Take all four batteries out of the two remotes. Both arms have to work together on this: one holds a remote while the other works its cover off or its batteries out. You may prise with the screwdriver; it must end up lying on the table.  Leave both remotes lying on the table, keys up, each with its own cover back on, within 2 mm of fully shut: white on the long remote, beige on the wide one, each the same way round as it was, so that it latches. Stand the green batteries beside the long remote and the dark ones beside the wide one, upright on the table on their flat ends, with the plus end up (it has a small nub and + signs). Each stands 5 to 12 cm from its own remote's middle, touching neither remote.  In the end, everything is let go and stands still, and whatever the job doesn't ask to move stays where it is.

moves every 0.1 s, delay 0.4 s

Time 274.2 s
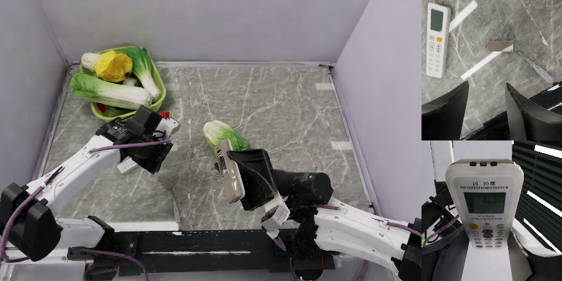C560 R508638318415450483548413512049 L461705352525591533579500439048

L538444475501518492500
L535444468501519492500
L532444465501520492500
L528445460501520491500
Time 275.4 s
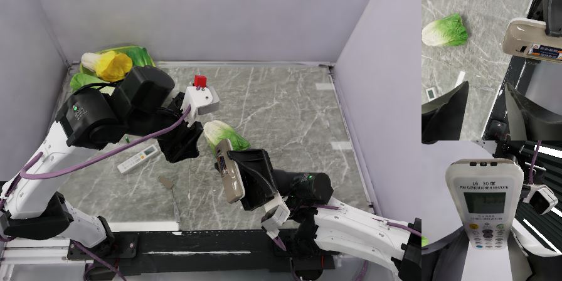C560 R508638318415450483548413512049 L494637328575562522532494405048

L535519493498504501500
L530517504
L525511507
L518503506
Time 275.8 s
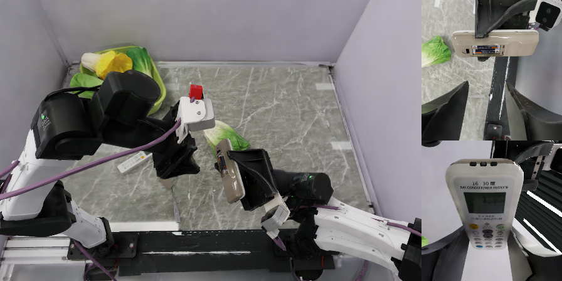C560 R508638318415450483548413512049 L497630314582557508514494401048

L515500504
L513502504
L512503503
L511504503
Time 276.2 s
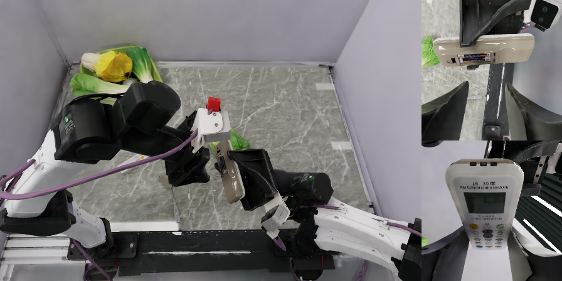C560 R508638318415450483548413512049 L501634314581559507514493401048

L508503502
L505502501
L502501500
hold
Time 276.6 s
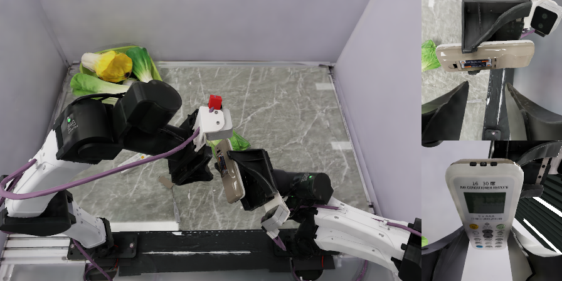C560 R508638318415450483548413512049 L503633315581557508514493401048

hold
hold
hold
hold
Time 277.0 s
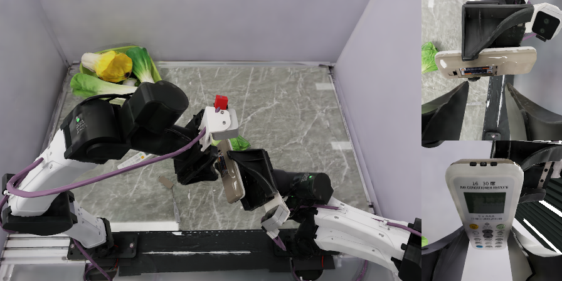C560 R508638318415450483548413512049 L505634315582557508514493401048

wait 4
L500502502
L501503503
L503504505
L504503506
L505502506
L506502508
L504499507
L503496505501500497500
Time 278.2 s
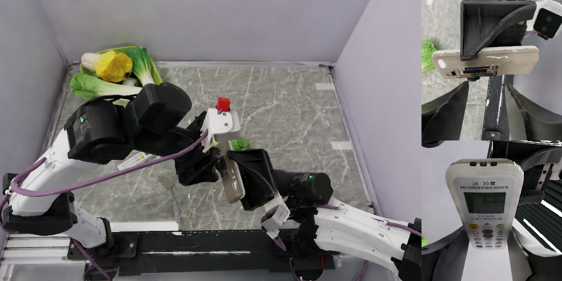C560 R508638318415450483548413512049 L505636315581559507514492401048

L502494503502501497500
L501495502
L501496502
L501496502
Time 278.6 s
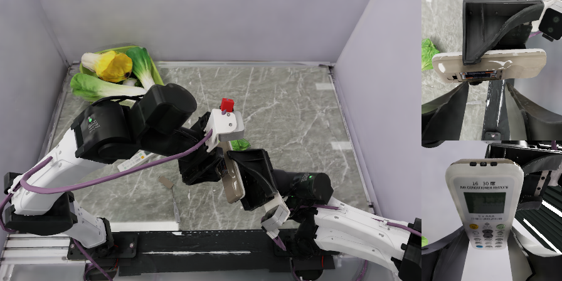C560 R508638318415450483548413512049 L507638317580560508515492401048

L500496502
L500497501
L499498501
L499498500
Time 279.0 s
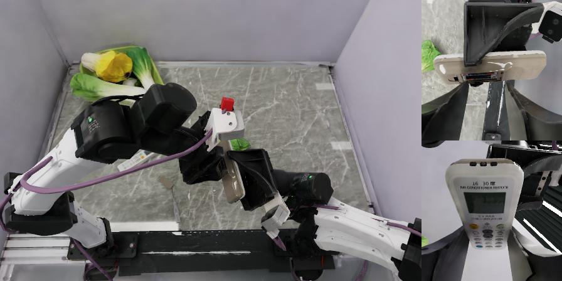C560 R508638318415450483548413512049 L507637317580559508515492401048

L499499500
L498499500
hold
hold
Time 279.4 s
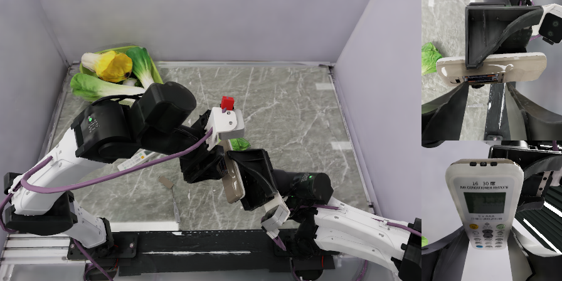C560 R508638318415450483548413512049 L507637318581558508514493401048

hold
hold
hold
hold
L502501500
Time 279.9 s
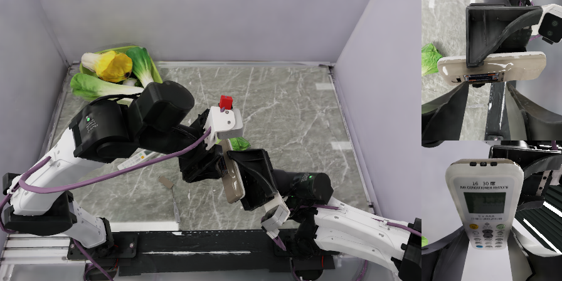C560 R508638318415450483548413512049 L507636318582557508514493401048

L503502500
L503502501
L504502501
L505502501
L506503502
L507503502
L507504502
L509505503
L511507503
L513508503
L514508503
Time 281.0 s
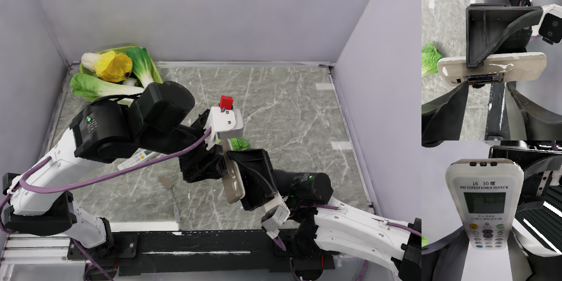C560 R508638318415450483548413512049 L507637318582557508514493401048

L515508503
L517509504
L516508506
L516508509
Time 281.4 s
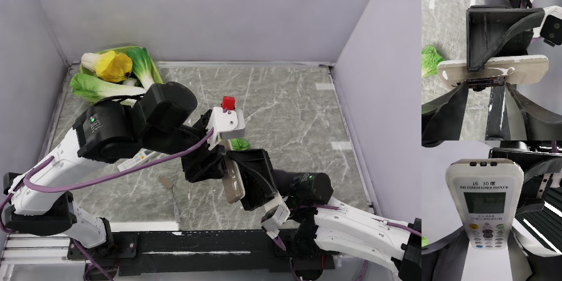C560 R508638318415450483548413512049 L508637318582557508514494401048

L515508511
L515508514
R500501498 L515507515
R499501497 L514507516
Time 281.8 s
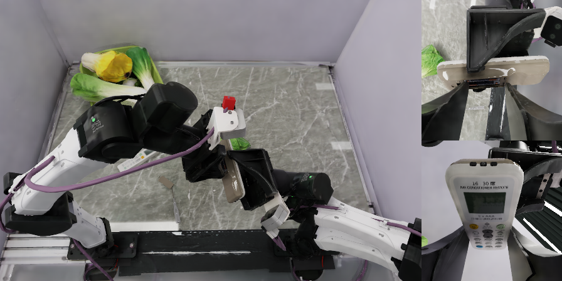C560 R508638318415450483549413512049 L508637318582557508514494401048

R499501496 L514507514
R499502495 L514506512
R499502494502498499490 L514506511
R499501494502498499490 L514506511
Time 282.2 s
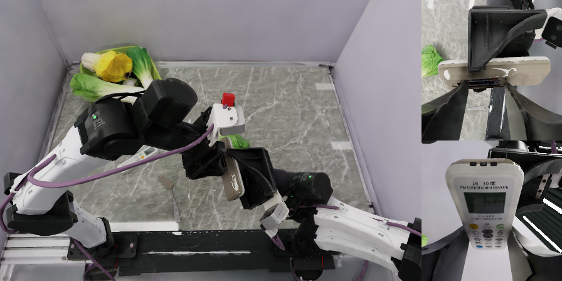C560 R508638319415450486549414512049 L508638320582557507514492401048

R499501494502498499490 L514506511
R499502495 L514506511
R499502495 L514506511
R499502495 L514506511
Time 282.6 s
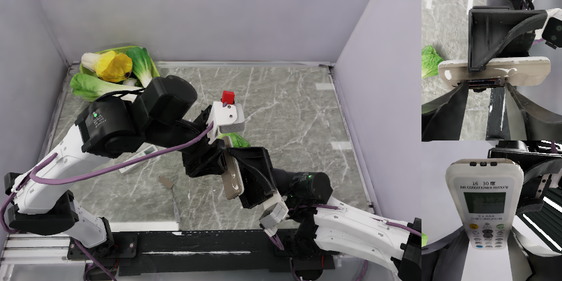C560 R508638320415449487549414512049 L508638320582557506513491401048

R499502495 L514506511
R499502495 L514506511
R499501495 L514506511
R499502495 L514506511
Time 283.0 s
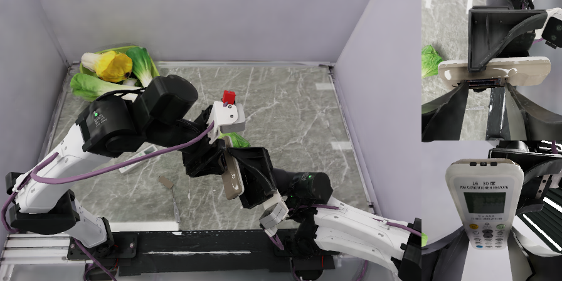C560 R508638320415450487549414512049 L508638320582557506513491401048

R499502495 L514506511
R499501495 L511505508
R499501495 L508504505
R499502495 L506502502
R499501495 L503501500
R499501495 L501499497
R499501496 L498498496
R500500497 L499498498
L497496500502497500500
R500500503 L496495502502497500500
R500500504 L495495503502496500500
R500500504 L493493502502496500500
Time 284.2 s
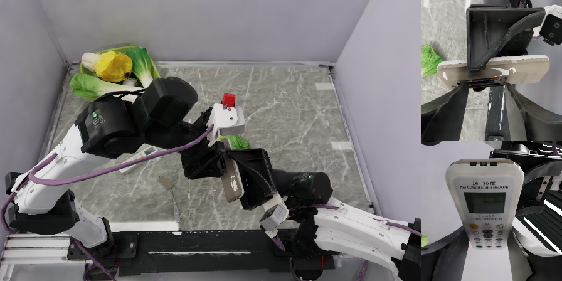C560 R508639318415451484548413512049 L508638319581558504511491401048

R501500505 L490492502502496500500
R501500505 L490492502502496500500
R501500505 L491494502502497500500
R501500506498502501490 L491496502501497501500
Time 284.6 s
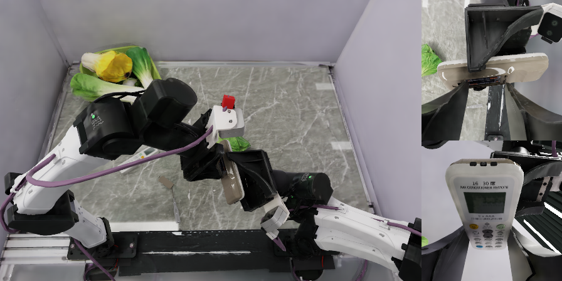C560 R508639317415451482548413511049 L508638318581558504511491401048

R501499507498503501490 L492496500
R501499507498503501490 L492496500
R501499506498503501490 L492497499
R501500506497502501490 L493499499
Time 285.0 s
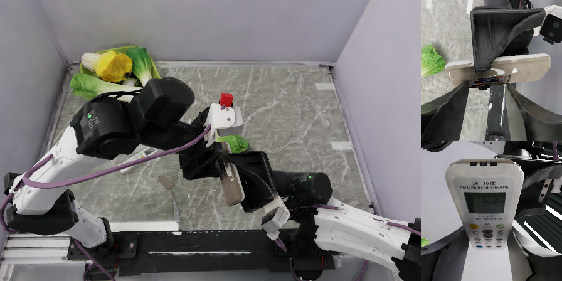C560 R508639316415452480547412511049 L507637319582557506512493401048

R501500506498502501490 L495501499
R501500506498502501490 L497501499
R501500504
R500500503
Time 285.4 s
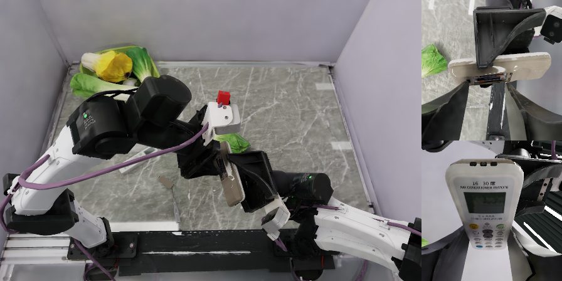C560 R508639316415451480547413511049 L506635319582557507513493401048

R500501502
R499502501
hold
hold
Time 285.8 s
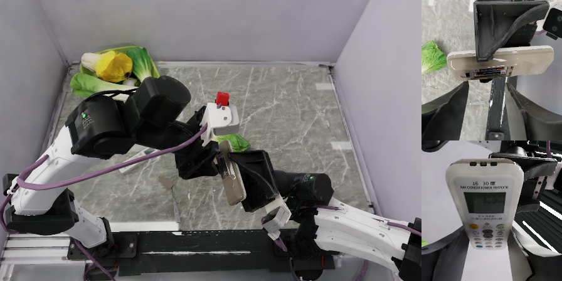C560 R508638316416450481549414512049 L505636319581558508514493401048

hold
hold
L502499497
L504498495501500500500
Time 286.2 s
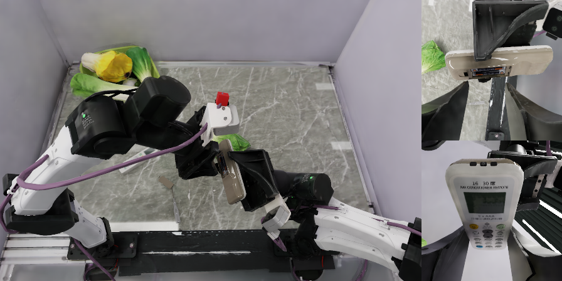C560 R508638317416449482549414512049 L505636319581558508514493401048

L505498495
L506498494
L508502493500500502500
L508505494
L508506496
L506508498499499503500
L505508499499499503500
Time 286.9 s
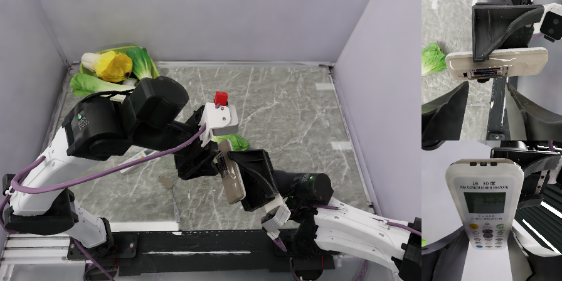C560 R508638317416449482549414512049 L505634318582557509514495401048

L504507498
L504507498
L504507498
L503506499
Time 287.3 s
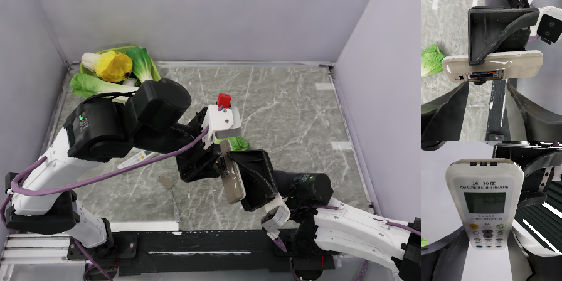C560 R508638317415450482549414512049 L506634317582557509514496401048

L502505500
L500503500
hold
hold
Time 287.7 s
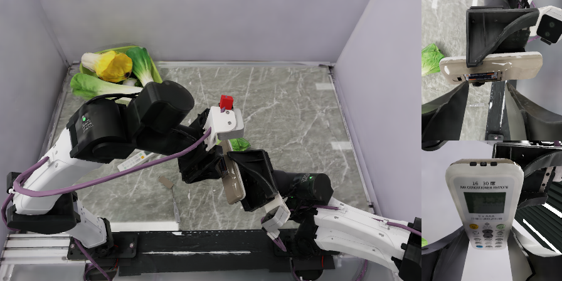C560 R508638317415450482549414512049 L507634317581558509515495401048

hold
L500502501
L500503502
L500503502
L499502503
L499498502
L499497502
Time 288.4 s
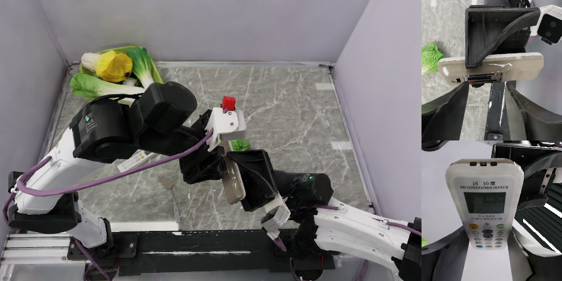C560 R508638317415450482549414512049 L507635317580559509515495401048

L499494502
L499494502
L499494502
L499494502501500497500
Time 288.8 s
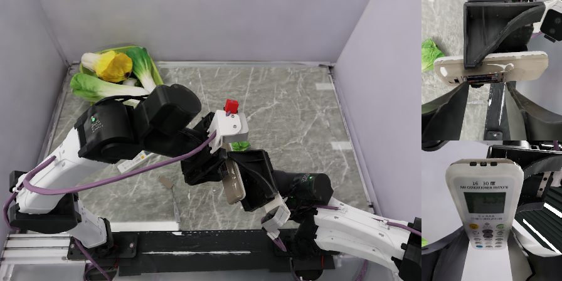C560 R508638317415450482549414512049 L507638317579561509515494401048

L499494501501500497500
L499494501
L500494501
L500495500
L500496500
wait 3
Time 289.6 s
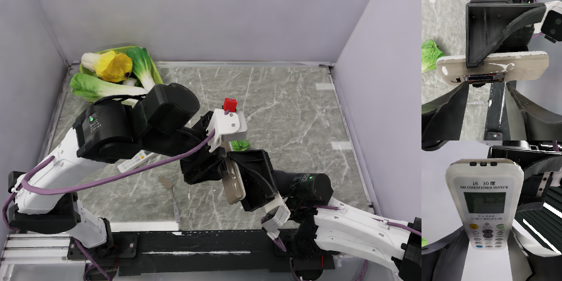C560 R508638317415450482549414512049 L507637317580560509516495401048

hold
L502501501
L503502501
L504502501
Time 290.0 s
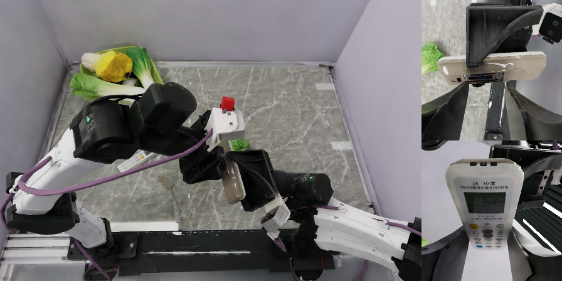C560 R508638317415450482549414512049 L507636317581559509515494401048

L505503502
L505504502
L506505502
L506506502
L506506502
L508507503
L510509503
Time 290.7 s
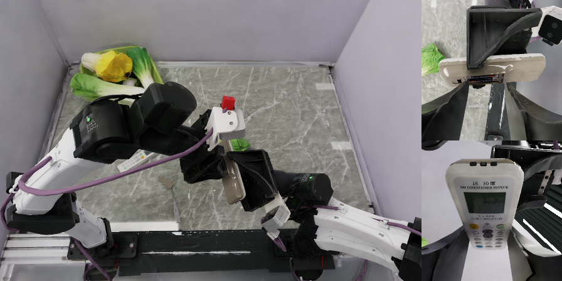C560 R508638317415450482549414512049 L508636317581558509515495401048

L512511503
L514512504
L515512504
L516512504
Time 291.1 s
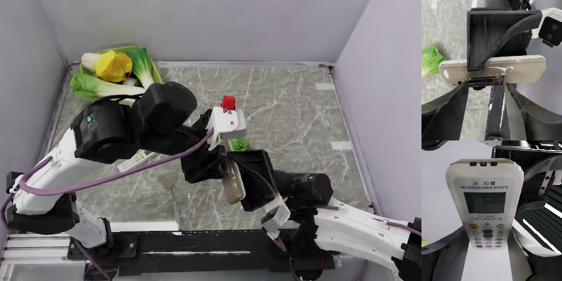C560 R508638317415450482549414512049 L508635317582557509515495401048

L516511507
L515511509
L515509511
R501498500 L514509513
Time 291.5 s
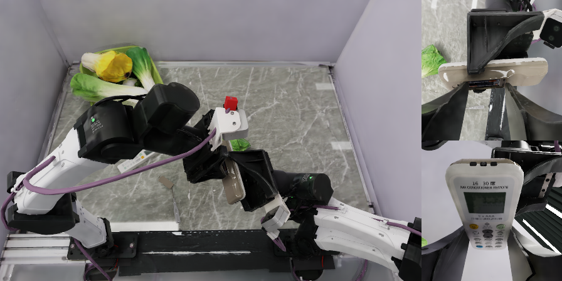C560 R508638317415450482549414512049 L509636318581557509515495401048

R501498498 L513508514
R501498497 L513508515
R500497495 L513507513
R500498494 L513507511
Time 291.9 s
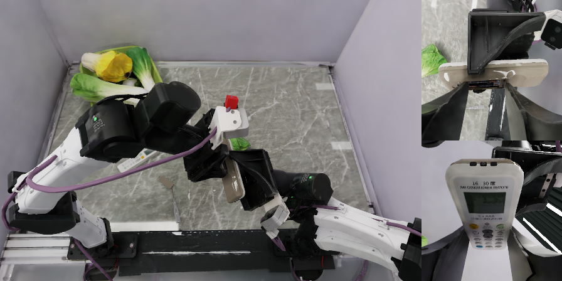C560 R508639318415450484549414512049 L509637319581558509515494401048

R500498494 L513507510
R500498494 L513507510
R500498495 L513507510
R500498494 L513507510
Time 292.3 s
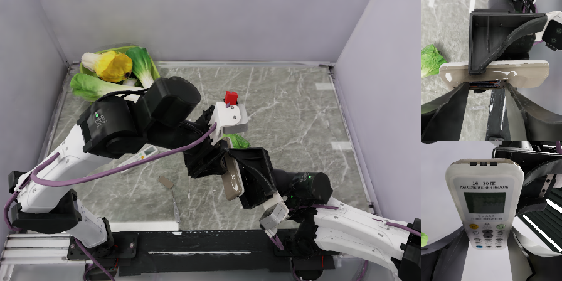C560 R508639319415450486549414512049 L509637320581558508515493401048

R500498494 L512507509
R500498495 L512507509
R499499495 L512507509
R500498495 L512507509
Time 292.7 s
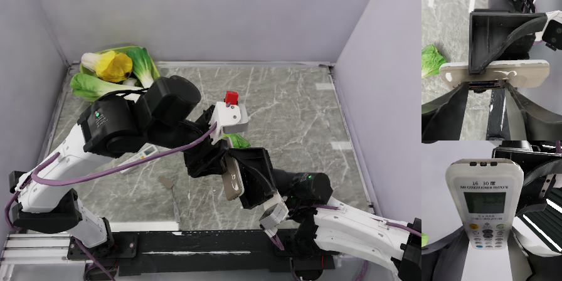C560 R508639319415450486549414512049 L509637320581558507514493401048

R500498495 L512507509
R500498495 L512507508
R500498495 L512507508
R501497495 L512507508
R501498495 L512507508
R501498495 L512507508
R500498495 L509505505
R500498495 L505503502
R500498495 L501501499
R500498495 L499500497
R500498495 L498499497
R501498495 L496497497
R501497496 L493496498
R500498499 L493495499
L492494500
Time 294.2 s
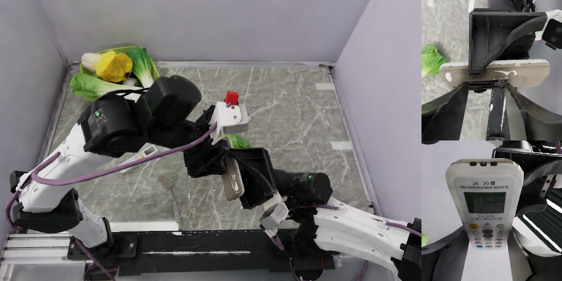C560 R508639319415450485549414512049 L509637320581558507514493401048

L490493500
R500499502 L490493500502498500500
R500499504 L491495501502498501500
R501499505498503500490 L491496500
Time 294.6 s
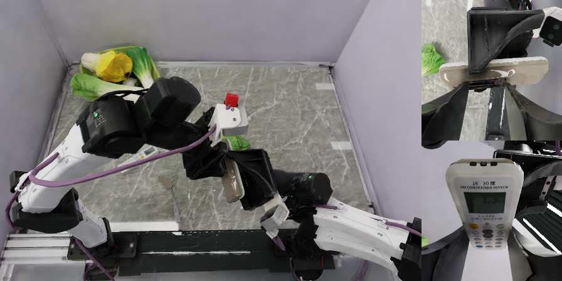C560 R508639318415450483548413512049 L508637319581559506513492401048

R501499508498504500490 L492498500
R501499509497505500490 L492500498
R501499509498505501490 L491500498
R501499509498504501490 L491500497
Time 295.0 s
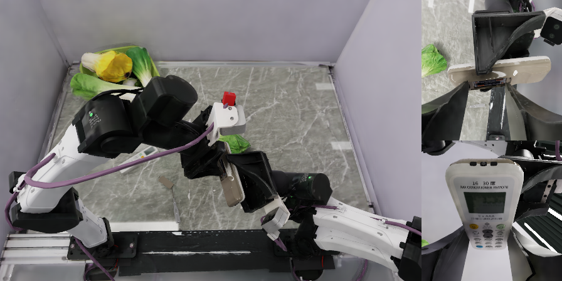C560 R507639316415451479547413512049 L508635319581558508513494401048

R501499508498504501490 L492500497
R501499507499504501490 L493501497
R501500506499503501490 L494501497
R501500504 L496500497
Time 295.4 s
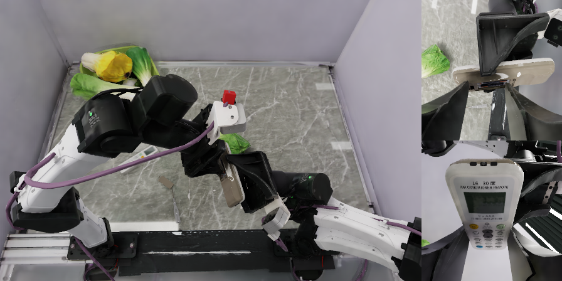C560 R508639316415452480547413513049 L508635320581558509514495401048

R500500502 L498499498
L498498498
L499497498
L499497498
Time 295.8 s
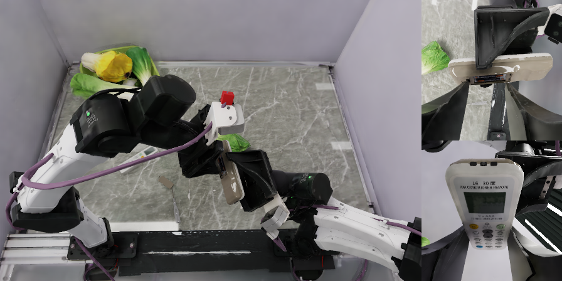C560 R508639317415451482548413513049 L506636320580560509515495401048

L499497498
L499497499
L499497499
L499498499
L499498499
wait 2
L502501500
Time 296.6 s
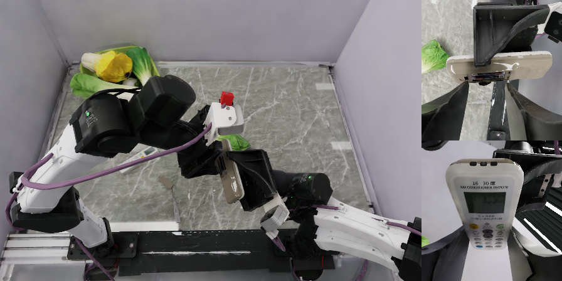C560 R508639317415450483548413512049 L506636319580560509515495401048

L502501500
L502501500
L503502498
L505503495
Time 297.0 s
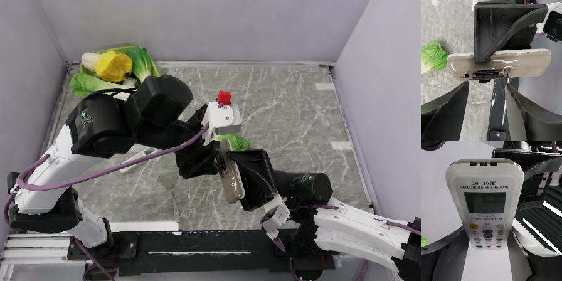C560 R508638317415450483549414512049 L505635319580559509515495401048

L504503495
L505504495499501500500
L505505495
L505504496
L505503497
L504501500
L504501502
